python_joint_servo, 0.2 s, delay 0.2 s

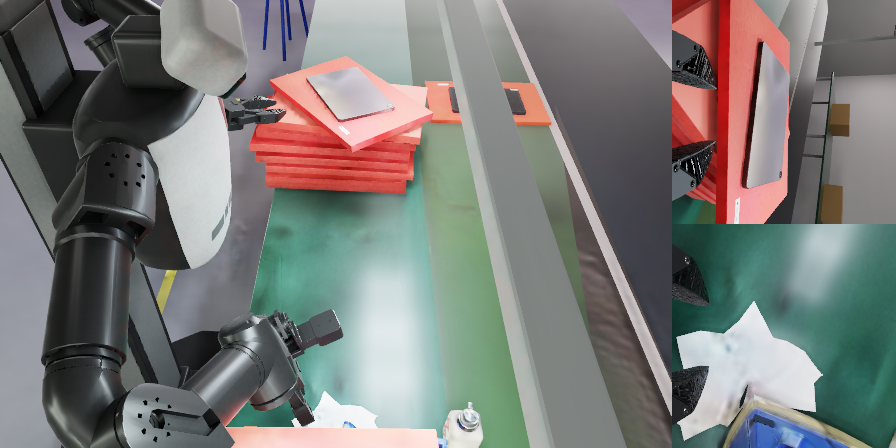R joints -55 -72 98 -133 -101 30 -54, 252 -223 35, 27 4 -96, 38 -92 7, 56. L joints 100 31 12 -135 27 -51 49, 118 485 268, 77 60 -21, 61 -79 0, 48. Camera 341 -747 1013, -4 73 -68, 100 6 0
right.servo_j([-0.954, -1.261, 1.702, -2.317, -1.766, 0.517, -0.942])
right.gripper.move(0.056)
left.servo_j([1.746, 0.535, 0.218, -2.353, 0.472, -0.897, 0.848])
left.gripper.move(0.048)

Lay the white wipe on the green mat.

right.servo_j([-0.940, -1.247, 1.711, -2.288, -1.745, 0.503, -0.926])
